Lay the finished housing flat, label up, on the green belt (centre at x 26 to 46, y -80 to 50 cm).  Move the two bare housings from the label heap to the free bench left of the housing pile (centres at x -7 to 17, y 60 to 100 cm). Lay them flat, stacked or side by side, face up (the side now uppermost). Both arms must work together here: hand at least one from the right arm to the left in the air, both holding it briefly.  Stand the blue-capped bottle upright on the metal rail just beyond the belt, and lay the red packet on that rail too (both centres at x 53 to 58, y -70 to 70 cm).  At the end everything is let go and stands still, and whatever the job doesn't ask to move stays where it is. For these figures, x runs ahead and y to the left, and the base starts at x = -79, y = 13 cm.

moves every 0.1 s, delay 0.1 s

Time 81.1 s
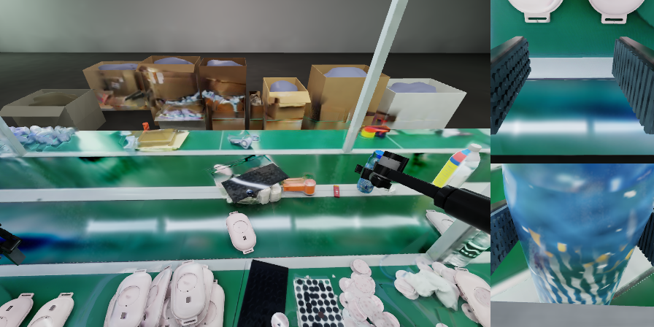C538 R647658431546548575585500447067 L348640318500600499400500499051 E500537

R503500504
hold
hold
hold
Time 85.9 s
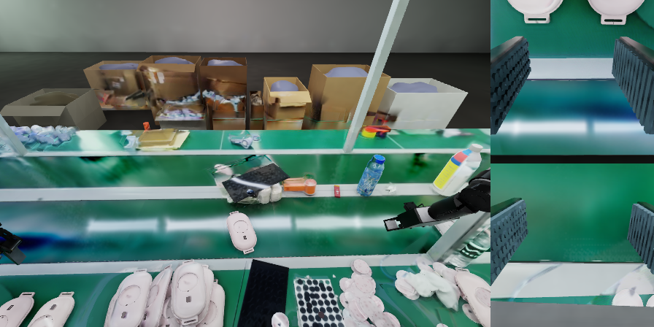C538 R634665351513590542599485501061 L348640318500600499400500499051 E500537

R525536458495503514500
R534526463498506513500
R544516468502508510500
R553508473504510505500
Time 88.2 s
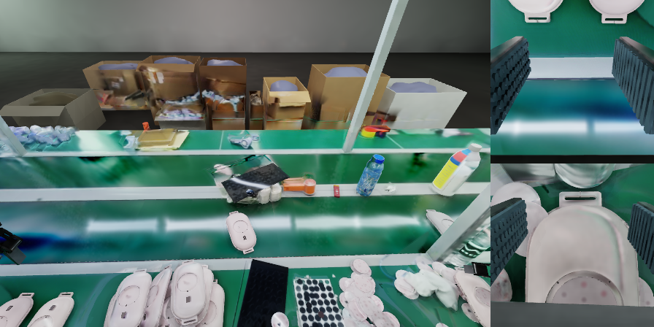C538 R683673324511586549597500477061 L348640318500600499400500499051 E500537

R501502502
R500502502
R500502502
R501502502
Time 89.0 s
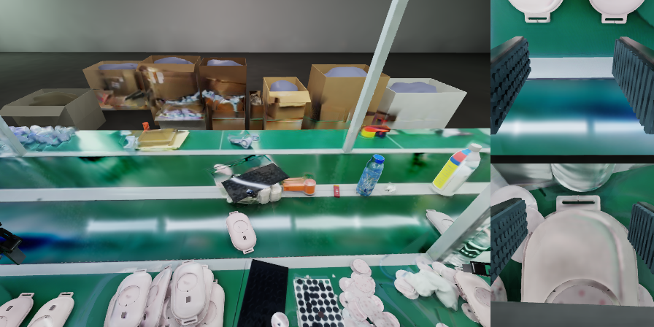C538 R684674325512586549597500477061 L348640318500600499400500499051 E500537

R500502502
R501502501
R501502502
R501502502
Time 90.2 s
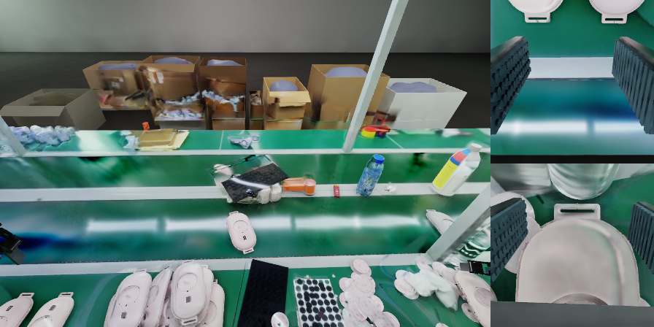C538 R685676327511586551598500478061 L348640318500600499400500499051 E500537

R500502502
R501502502
R501502502
R501502502
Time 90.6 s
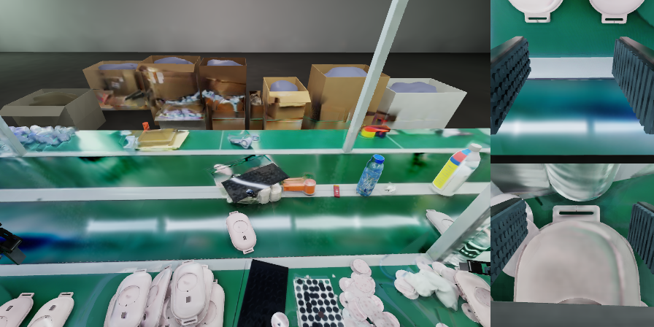C538 R685677328511586551598500478061 L348640318500600499400500499051 E500537

R500502502
R500502502
R501502502
R501502502
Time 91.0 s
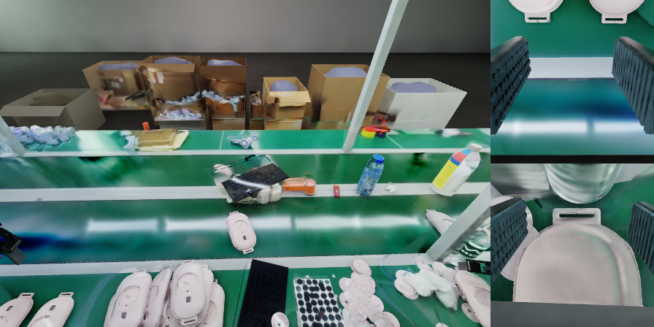C538 R685677329511585551598500478061 L348640318500600499400500499051 E500537

R501502502
R500502502
R500502502
R501502502
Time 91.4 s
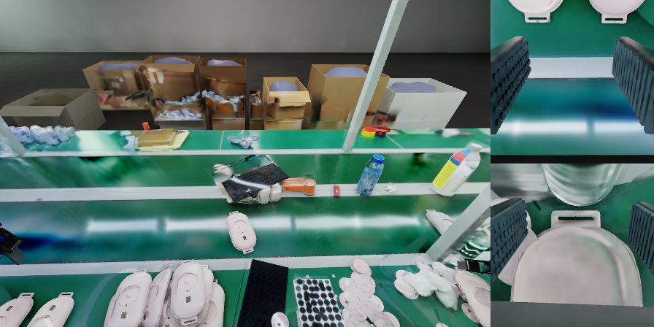C538 R685678329511586551598500478061 L348640318500600499400500499051 E500537

R501502502
R500502502501499500500
R501502502
R501502501
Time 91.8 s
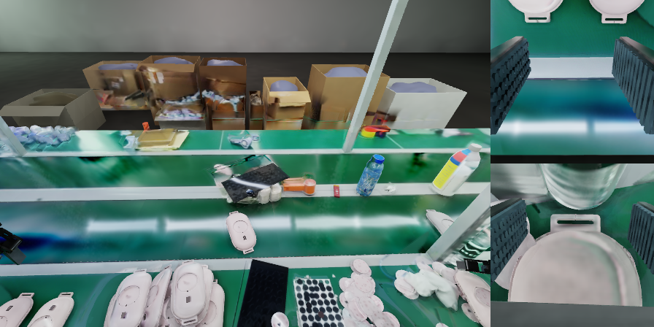C538 R686679330511585551598500479061 L348640318500600499400500499051 E500537

R500502501
R501502501
R500502501
R500502501
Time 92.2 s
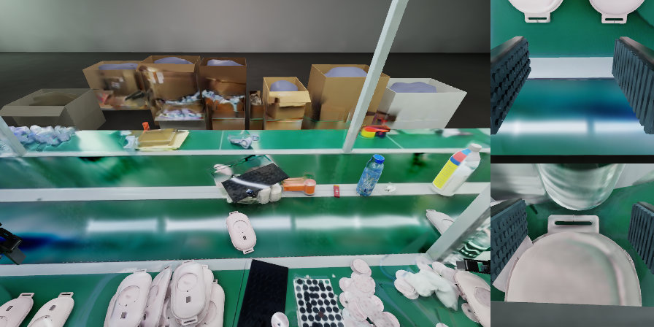C538 R686679331511585551598500479061 L348640318500600499400500499051 E500537

R500503502
R501503502
R500503501
R500503501
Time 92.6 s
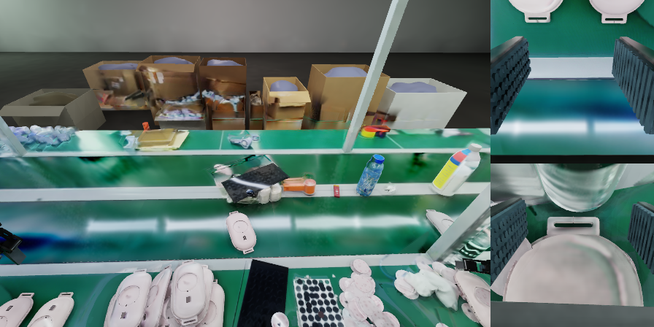C538 R686680331511585551598500479061 L348640318500600499400500499051 E500537

R500503501
R501502501
R501502501
R500503501
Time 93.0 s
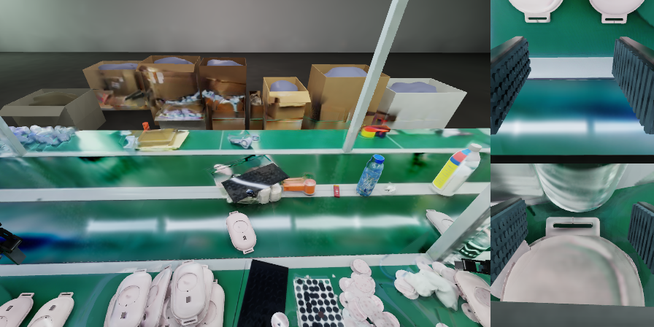C538 R686681331511585551598500479061 L348640318500600499400500499051 E500537

R500503501
R500502501
R501502501
R501503501
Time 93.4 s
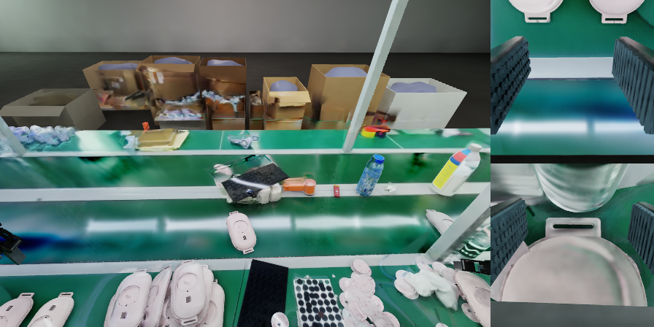C538 R687682332511585551598500479061 L348640318500600499400500499051 E500537

R500503502
R500502501
R500502501
R500502501
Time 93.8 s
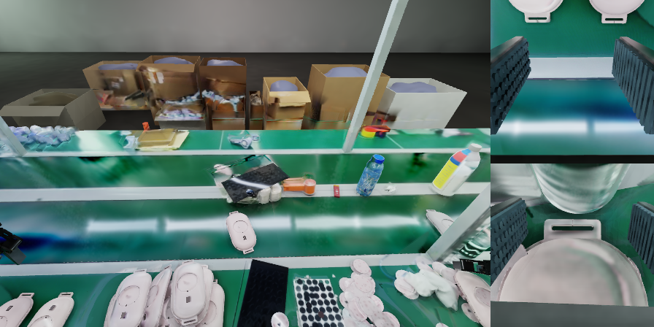C538 R687683332511585551598500479061 L348640318500600499400500499051 E500537

R500503501
R500503500
R500503500
R500503501
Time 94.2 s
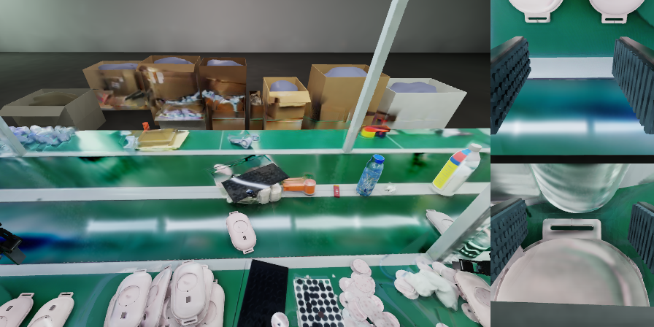C538 R687684332511585551598500479061 L348640318500600499400500499051 E500537

R500503501
R500502501
R500503501
R500503501
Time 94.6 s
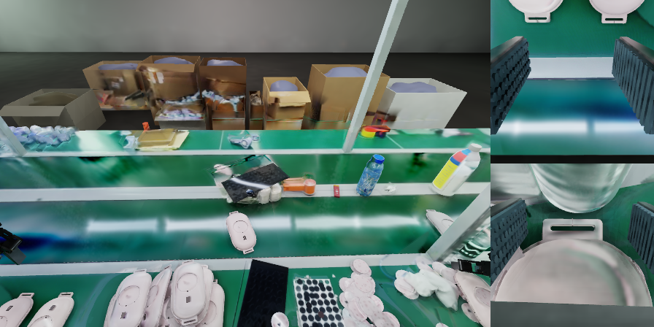C538 R687685333511585551598500479061 L348640318500600499400500499051 E500537

R500503500
R500503501
R500503501
R500502501
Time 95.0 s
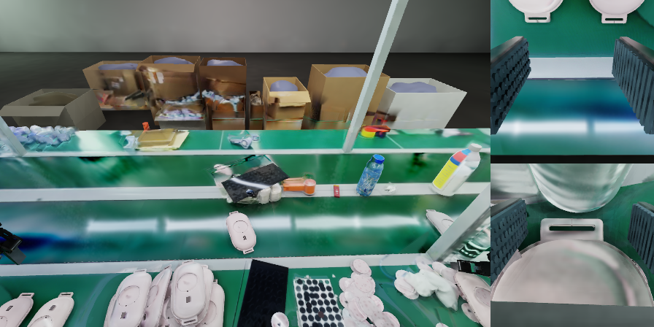C538 R687686333511585551598500479061 L348640318500600499400500499051 E500537

R500501500
hold
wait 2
R500501500501500500460
R500502500501500500460
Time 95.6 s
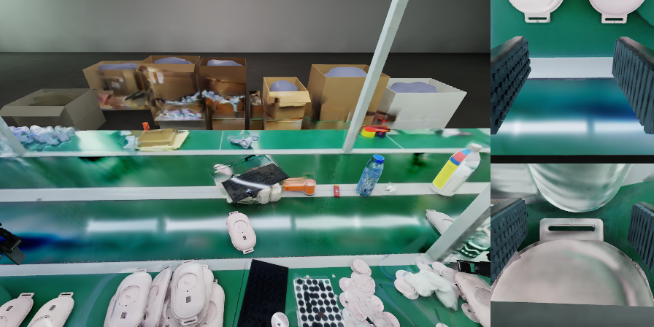C538 R687686333511585552598500479052 L348640318500600499400500499051 E500537

R500502499500501500469
R500501500500500499485
R500496500502500499485
R500491500503501499485
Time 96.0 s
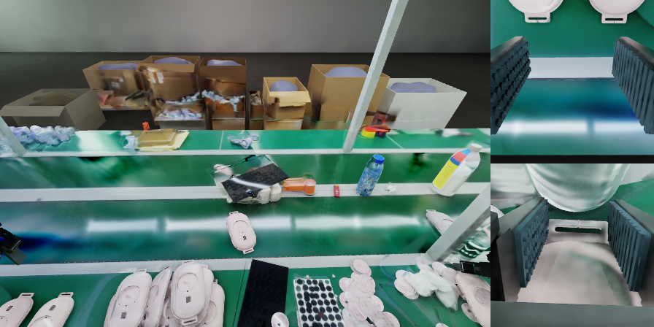C538 R686686333511584553598500479036 L348640318500600499400500499051 E500537

R500490498503503499490
R500491498503503499490
R501495498502505499490
R501498497501508500490
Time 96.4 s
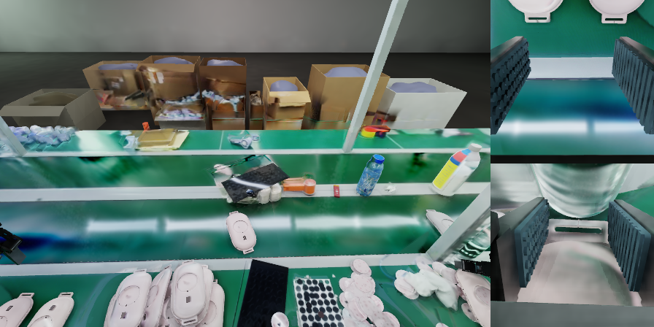C538 R687683332515582555596501471036 L348640318500600499400500499051 E500537

R500497498500507499490
R500495498500508499490
R497484494499504498490
R493475490498499498490
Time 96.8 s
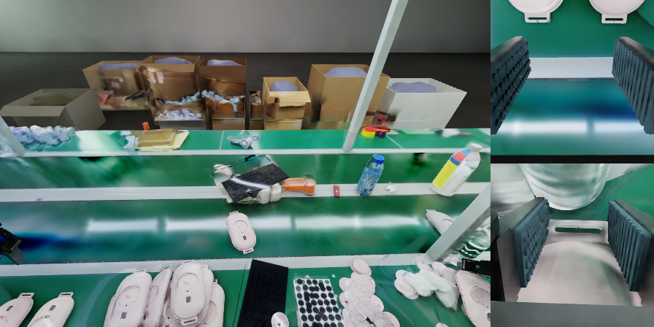C538 R686680330522583552592500461036 L348640318500600499400500499051 E500537

R481471494494498498490
R468471499490497498490
R461469506489495497490
R457471508488495498490
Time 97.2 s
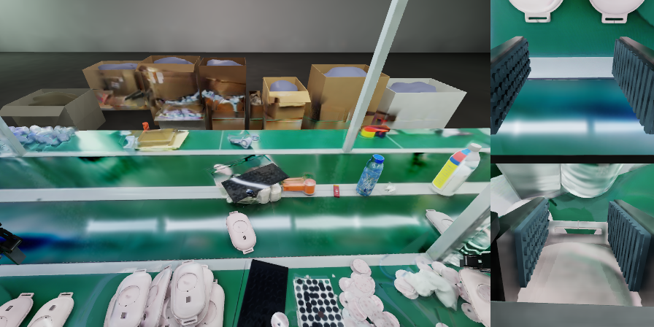C538 R675668328523588541593492464036 L348640318500600499400500499051 E500537

R455471508487495498490
R454471508487495498490
R454472509487494498490
R454473508486494498490
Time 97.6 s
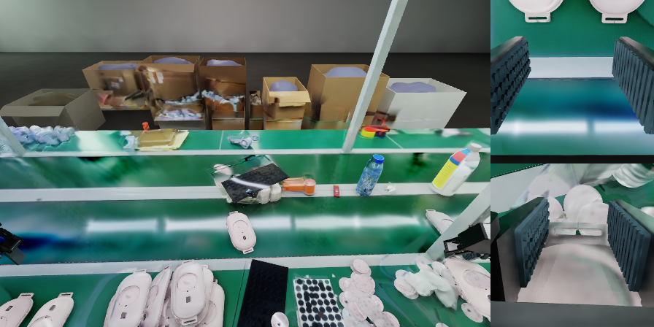C538 R657656330524594524595483472036 L348640318500600499400500499051 E500537

R453473507486495498490
R452473507486495498490
R470485505492496499490
R488497503498497500490
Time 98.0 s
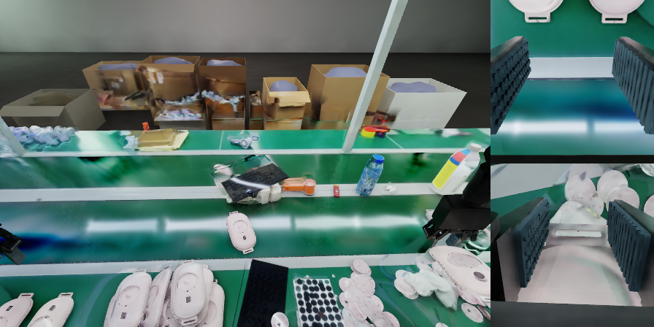C538 R641646334526596509595476481036 L348640318500600499400500499051 E500537

R497501500
R497501499
R497502499
R497502500
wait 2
R499503506501500501490
R498509524504501501490
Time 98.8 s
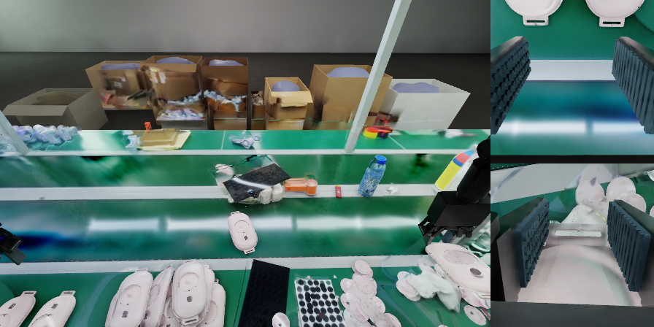C538 R642647334526596509595476481036 L348640318500600499400500499051 E500537

R494517547509503500490
R489524565512504500490
R482531577513503501490
R474536582515502502490
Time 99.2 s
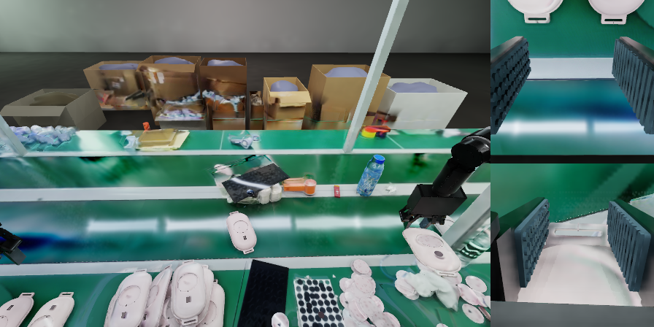C538 R639656359526594523594481471036 L348640319500600499400500499051 E500537

R466540580516502504490
R460540573514501505490
R456538562513500505490
R457534549511499504490
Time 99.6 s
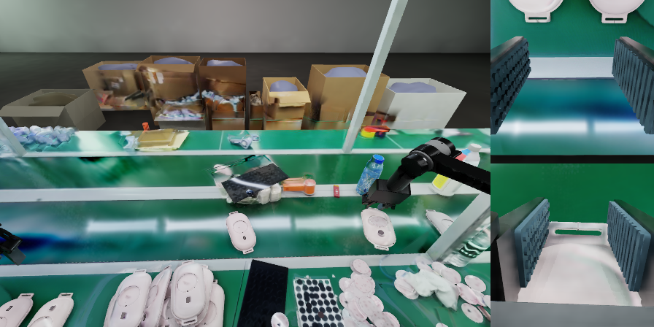C538 R624671392521588543594494466036 L348640318500600499400500499051 E500537

R464527534508499503490
R477516519504499503490
R491506507
R498502502
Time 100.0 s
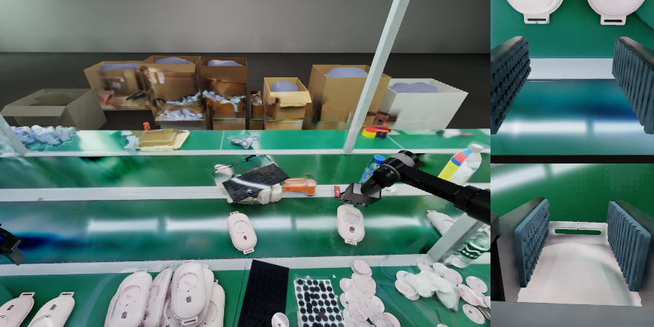C538 R614679401517585549594500467036 L348640318500600499400500499051 E500537

hold
hold
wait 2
R500505500
R500510500
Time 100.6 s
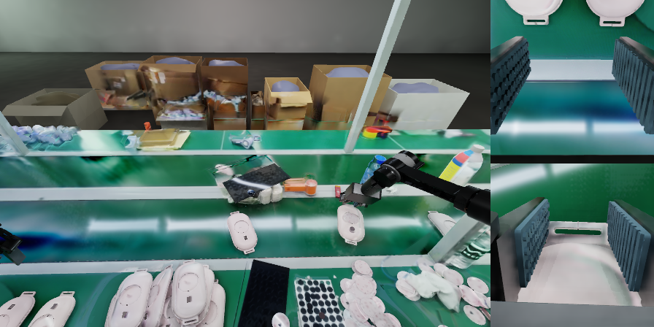C538 R615679401518585550594500466036 L348640318500600499400500499051 E500537

R499512500
R499513499
R499513500
R500513500
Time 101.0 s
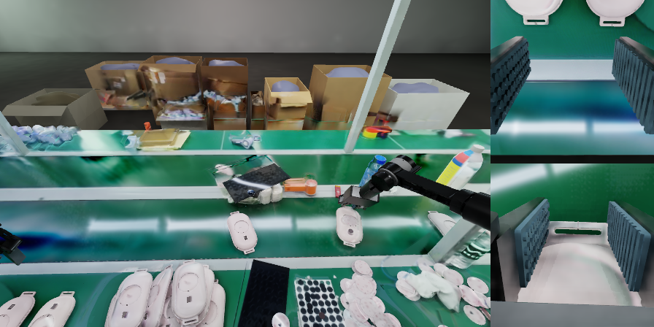C538 R614685401517585550594500467036 L348640318500600499400500499051 E500537

R499510500
R500507500
R500503500500500500518
R500501500500500500518
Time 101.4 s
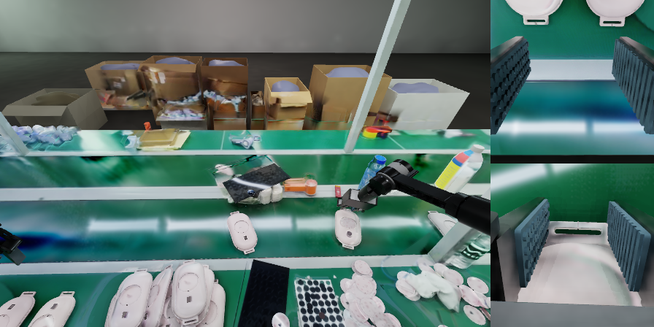C538 R614687401517585550594500467036 L348640318500600499400500499051 E500537

R500500500500500500516
R500501500500500500506
hold
hold
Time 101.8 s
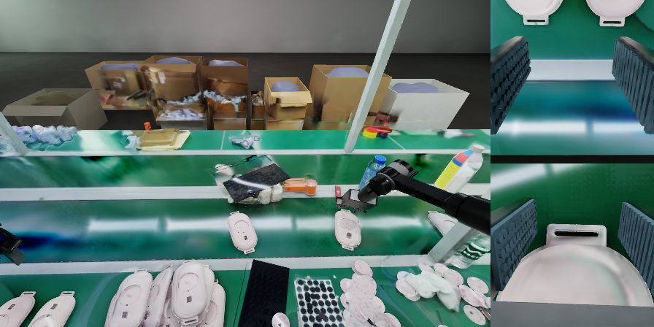C538 R614687401517585550594500467051 L348640318500600499400500499051 E500537

hold
R500486498
R500472497
R501460493
R501454487
R502451485
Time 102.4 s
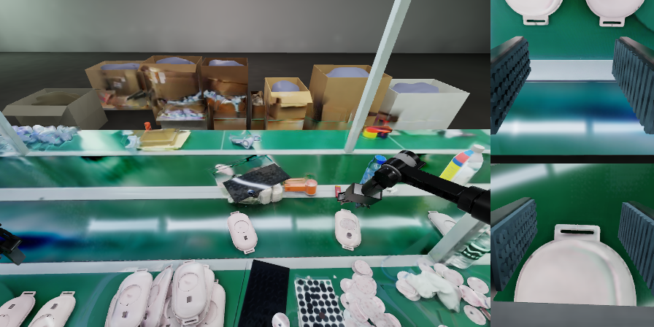C538 R613673397517585549595500467051 L348640318500600499400500499051 E500537

R501451484
R501471491
R502491498
hold
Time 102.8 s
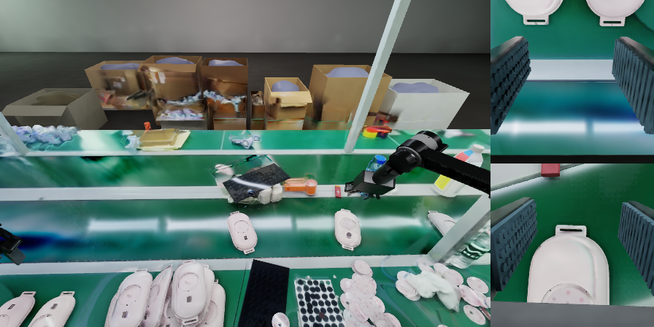C538 R614660394517585550594500467051 L348640318500600499400500499051 E500537

hold
hold
hold
hold
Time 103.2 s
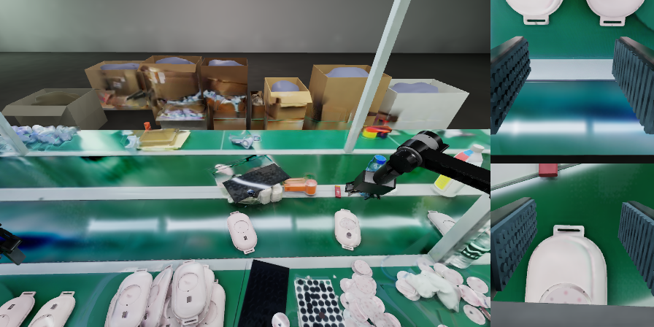C538 R614660394517585550594500467051 L348640318500600499400500499051 E500537

hold
hold
hold
hold
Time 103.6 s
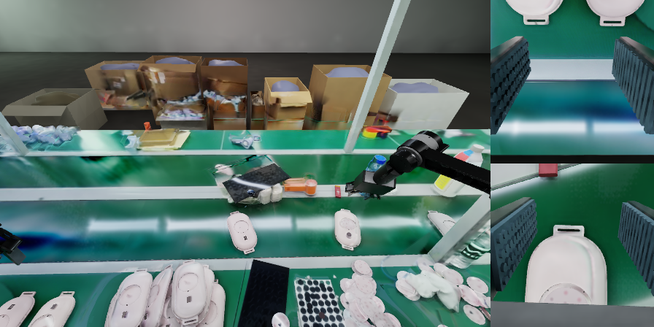C538 R614660394517585550594500467051 L348640318500600499400500499051 E500537

hold
hold
hold
hold
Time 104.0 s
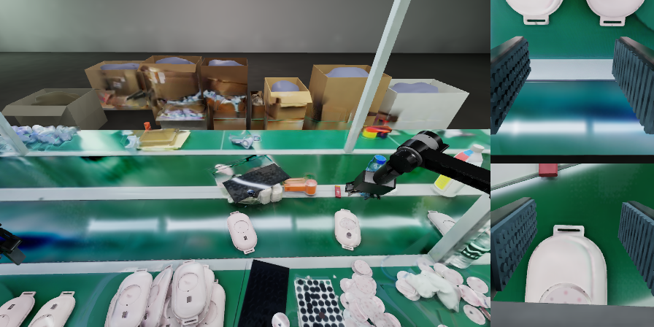C538 R614660394517585550594500467051 L348640318500600499400500499051 E500537

done
